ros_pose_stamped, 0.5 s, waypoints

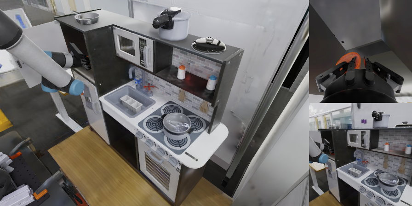R 674 274 139, 90 5 -42, -11 -93 -36, 26. Camera 142 -620 628, 60 48 -64, 63 -78 0
pose: {position: {x: 0.6735, y: 0.2737, z: 0.1386}, orientation: {x: -0.832, y: 0.145, z: -0.522, w: 0.123}}
gripper: {position: 0.0264}

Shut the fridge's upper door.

pose: {position: {x: 0.6535, y: 0.2717, z: 0.1473}, orientation: {x: -0.831, y: 0.147, z: -0.523, w: 0.122}}
gripper: {position: 0.0265}
